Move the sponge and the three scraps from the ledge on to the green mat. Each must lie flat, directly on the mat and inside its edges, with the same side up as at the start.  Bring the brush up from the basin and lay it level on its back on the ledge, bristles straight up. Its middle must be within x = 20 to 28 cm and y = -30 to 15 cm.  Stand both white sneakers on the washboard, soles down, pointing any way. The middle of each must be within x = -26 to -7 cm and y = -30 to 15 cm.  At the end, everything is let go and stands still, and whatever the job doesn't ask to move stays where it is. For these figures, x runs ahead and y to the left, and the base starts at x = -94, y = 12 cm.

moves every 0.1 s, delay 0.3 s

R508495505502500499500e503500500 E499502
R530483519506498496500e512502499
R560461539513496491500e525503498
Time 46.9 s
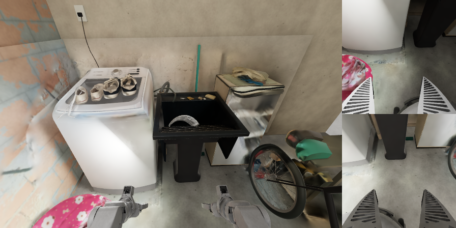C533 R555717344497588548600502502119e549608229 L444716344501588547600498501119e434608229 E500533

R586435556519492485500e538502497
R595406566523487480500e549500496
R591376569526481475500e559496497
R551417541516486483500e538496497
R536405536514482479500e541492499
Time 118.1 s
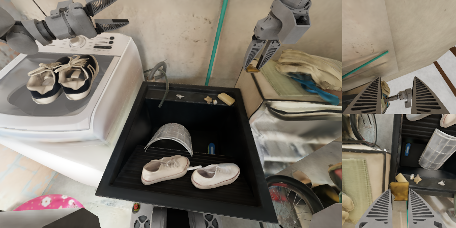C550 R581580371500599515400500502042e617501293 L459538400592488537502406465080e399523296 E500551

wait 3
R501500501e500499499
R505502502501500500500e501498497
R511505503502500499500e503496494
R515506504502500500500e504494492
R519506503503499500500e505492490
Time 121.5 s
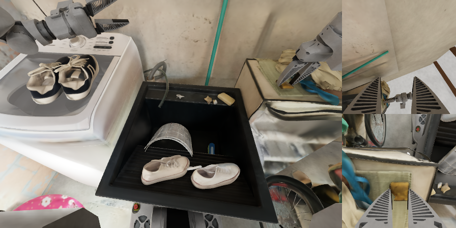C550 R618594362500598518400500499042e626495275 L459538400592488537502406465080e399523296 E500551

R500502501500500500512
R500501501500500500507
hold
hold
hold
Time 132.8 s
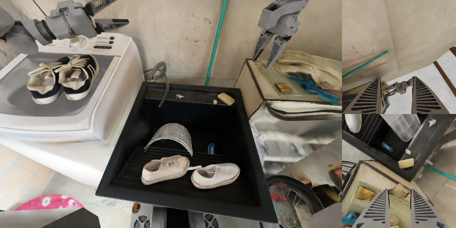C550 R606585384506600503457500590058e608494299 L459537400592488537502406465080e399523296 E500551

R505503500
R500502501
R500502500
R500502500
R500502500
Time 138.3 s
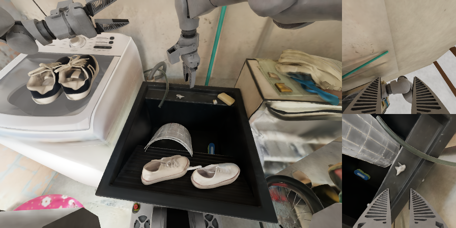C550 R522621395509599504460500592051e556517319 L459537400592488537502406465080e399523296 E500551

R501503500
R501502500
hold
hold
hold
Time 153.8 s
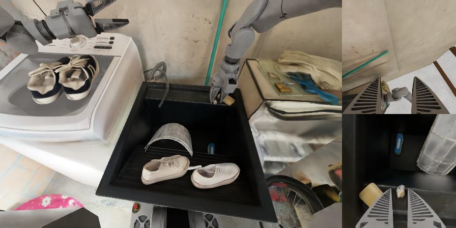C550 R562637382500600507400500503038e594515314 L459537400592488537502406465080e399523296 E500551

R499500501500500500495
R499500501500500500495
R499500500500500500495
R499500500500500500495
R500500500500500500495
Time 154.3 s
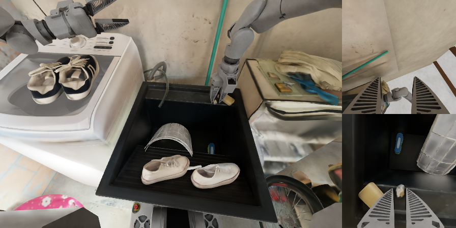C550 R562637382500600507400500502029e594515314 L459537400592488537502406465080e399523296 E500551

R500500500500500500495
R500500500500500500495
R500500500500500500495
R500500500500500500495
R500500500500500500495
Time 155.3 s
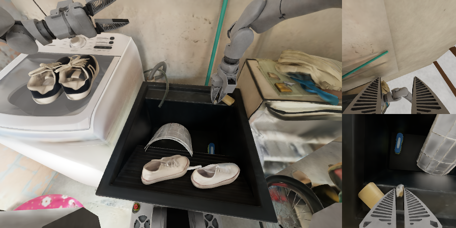C550 R561637382501600507400500502019e594515314 L459537400592488537502406465080e399523296 E500551

R508458500502500501500
R517451501504500500500
R523447502506500500500
R523447502506500500500
R525447502506500500500
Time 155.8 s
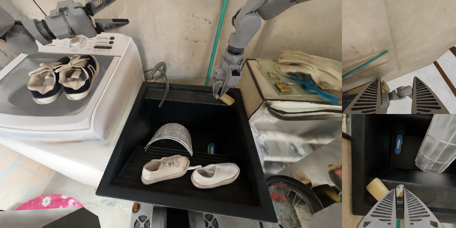C550 R563624382500600509400500502019e596508311 L459537400592488537502406465080e399523296 E500551

R525447502506500499500
R525447502506500499500
R524447502506500499500
R524447501506500499500
R524448501506500500500
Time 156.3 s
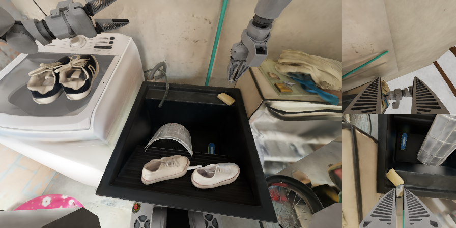C550 R574597383500598519400499502019e607493299 L459537400592488537502406465080e399523296 E500551

R516468500503500500500
R508488500
R504499499
R503500499
R503500499
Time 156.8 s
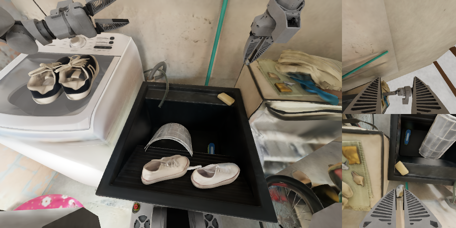C550 R581579384500596526400499502019e611487291 L459537400592488537502406465080e399523296 E500551

R502501499
R501501499
hold
hold
hold
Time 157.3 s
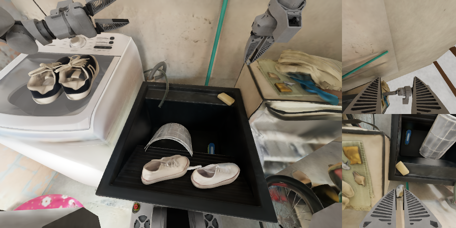C550 R582579383500597526400499502019e611487291 L459537400592488537502406465080e399523296 E500551

R502501502e500500500
R506503506e499502502
R512507512501500501500e498504504
R518512516e498506506
R523514518501500501500e496507509
R528515518e496508509
R531515517501500500500e496509510
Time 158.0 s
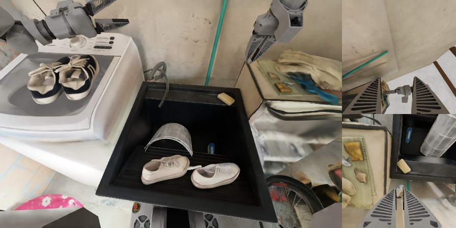C550 R586579387499596527400499502019e610487293 L459537400592488537502406465080e399523296 E500551

R533514515e495510511
R533512512e494511511
R532509509e494511512
R530508506499500499500e494511511
R527506503e494510510
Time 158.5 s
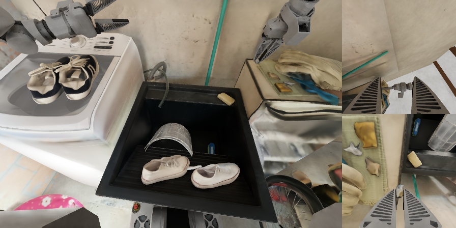C550 R601585396499595530400498502019e608491297 L459537400592488537502406465080e399523296 E500551

R521505501498500499500e495509509
R516503500e495508508
R509504500e497505505
R504504499e500502502
R500503499
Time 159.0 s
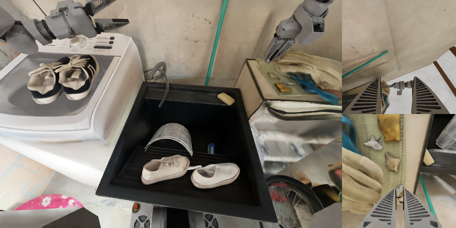C550 R615586399500596529400499502019e605495301 L459537400592488537502406465080e399523296 E500551

R500502500
hold
hold
R499502500
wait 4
R500506500
R500512500
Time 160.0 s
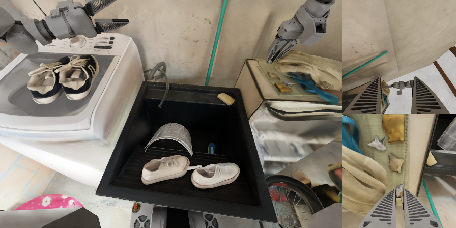C550 R616587399500596528400499502019e605496302 L459537400592488537502406465080e399523296 E500551

R499511501
R497509502
R497509502e506510500
R497509501e506510499
R503510497
R502507498
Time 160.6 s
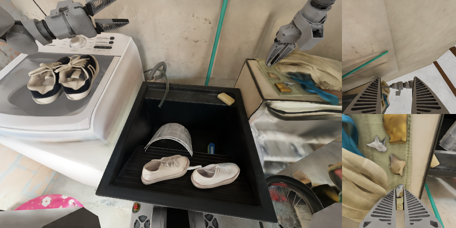C550 R615591400500596529400500502019e606497302 L459537400592488537502406465080e399523296 E500551

R500504500
R500502501500500499514
R499501501500500500512
R497500502501500501507
R497500502
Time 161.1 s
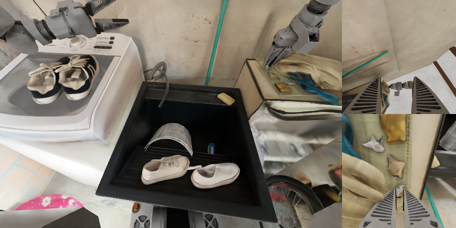C550 R616594398501596527400500502021e607500302 L459537400592488537502406465080e399523296 E500551

R497499502
R498497502
R499487502
R499478501
R485471489500508499511
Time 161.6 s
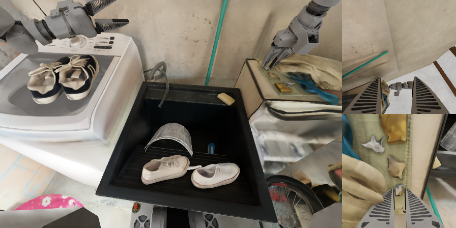C550 R616595398501596527400500502029e608499301 L459537400592488537502406465080e399523296 E500551

R470469478499516499511
R458465469499520500516
R458461466499522499512e507455464
R454458465500524499516e503457464
R454459462499525499512e498459467
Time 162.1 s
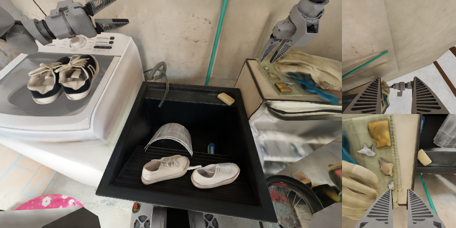C550 R607584394503596527401499516043e607490296 L459537400592488537502406465080e399523296 E500551

R458461463499523499516e493464472
R463465471501520499512
R479479485501511499507
R495491495501503499500
hold
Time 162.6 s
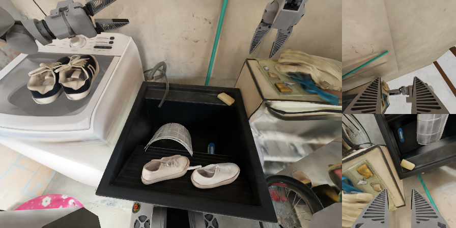C550 R585567378513596523414499552068e607474285 L459537400592488537502406465080e399523296 E500551

hold
hold
hold
R497503500500501501500e500501501
R484508502500503506500e501502502
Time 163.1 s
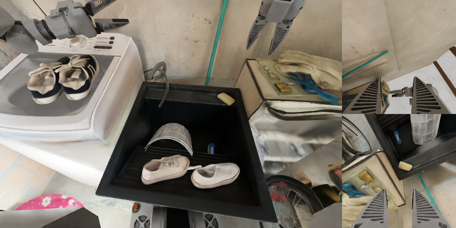C550 R584565377515596524416500554069e605471282 L459537400592488537502406465080e399523296 E500551

R466514503501506513500e503505503
R452520505501509519500e506508503
R441522507501512524500e508510504
R437520511501516528500e509512504
R439518514501521529500e510514504
R448518516500525528500e511515504
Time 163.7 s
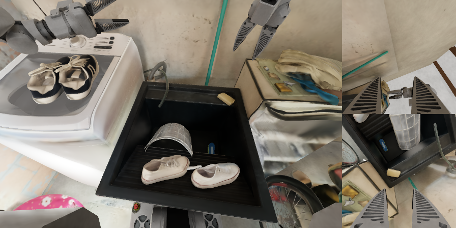C550 R569569379497597525424481562069e607472283 L459537400592488537502406465080e399523296 E500551

R461520517498529527500e512517504
R476524517496532525500e512518504
R493532512494534521500e512519503
R509543502491535516500e512519502
R522553488488534510500e511519502
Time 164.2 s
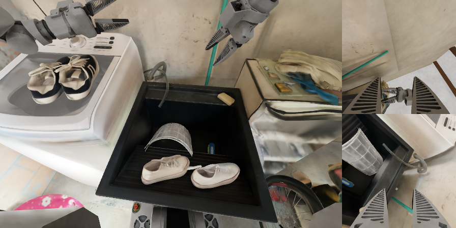C550 R542577387462585536474453584069e612479284 L459537400592488537502406465080e399523296 E500551

R531561472485533506500e511519501
R534564457483530502500e511518500
R534563443482526499500e510518500
R531558434482521496500e509516499
R528551430482517495500e507515499
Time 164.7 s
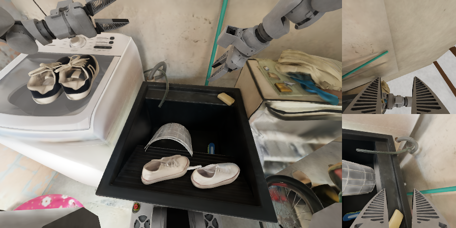C550 R552602382471586542542472586069e618488284 L459537400592488537502406465080e399523296 E500551

R523541431483513495500e506513499
R517530439486509495500e505510499
R512521453489506496500e504508500
R506512471493503498500e502505500
R501506487497501499500e501503500
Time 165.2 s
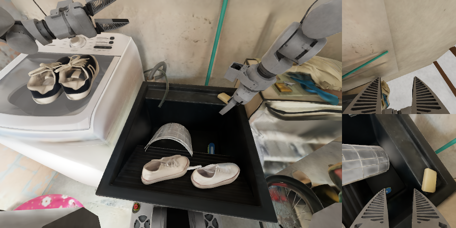C550 R565623354488596525564489576069e621494284 L459537400592488537502406465080e399523296 E500551

R499503495
R498502497
R498501498
R498501498
R499501498
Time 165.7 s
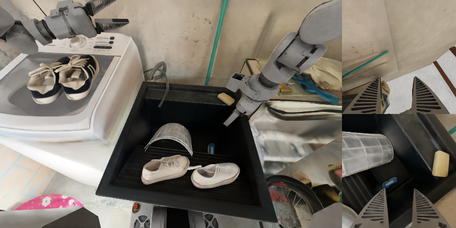C550 R568627344492598518566492574069e622496284 L459537400592488537502406465080e399523296 E500551

hold
hold
hold
R497503502500501501500e500502501
R488509507501503503500e498506507
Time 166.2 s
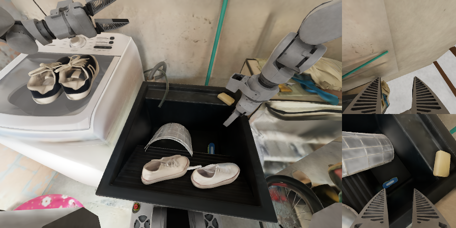C550 R568627343492598517566492574069e622496284 L459537400592488537502406465080e399523296 E500551

R477518515502507506500e495511515
R469527522503512507500e491518522
R468537525503517507500e488525528
R471546524502521507500e486533530
R477554522501526505500e485540530
R488561515500529502500e483547529
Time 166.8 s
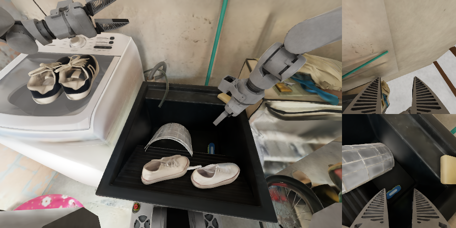C550 R556637351486596522578497562069e619504292 L459537400592488537502406465080e399523296 E500551

R500567503498531499500e482551524
R511569489496532496500e482553519
R518567475495531494500e483552514
R523561464493528492500e484549508
R522551460493524492500e486543504
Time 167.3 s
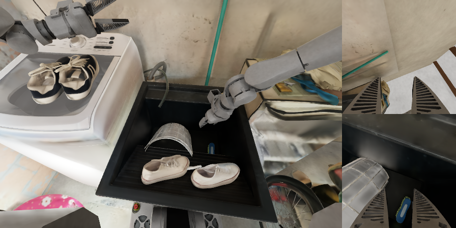C550 R551665357497596527599499515069e611524303 L459537400592488537502406465080e399523296 E500551

R519538464494518493500e489533501
R512523475496511495500e493520500
R505509491499505498500e497509500
R502502500
R501500503
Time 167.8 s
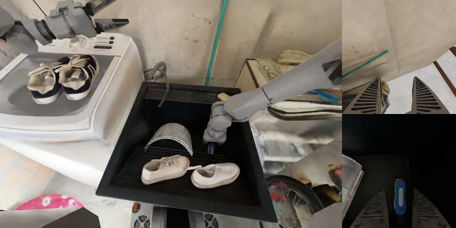C550 R561686340517598514597487479069e605542306 L459537400592488537502406465080e399523296 E500551

R501500503
R501500503
R501500502
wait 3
R501506502500499502500
R501512503501498504500
R502516502501497504500
R503516500500497504500
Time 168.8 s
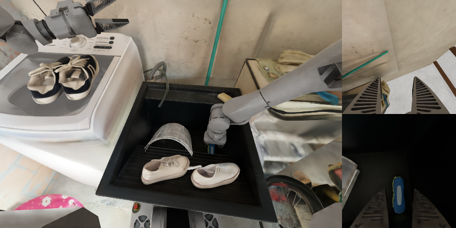C550 R561687341517598514596487477069e604543306 L459537400592488537502406465080e399523296 E500551

R503511499500498503500
R503511498
R502514499e494506503
R502514500e492506504
R501512500
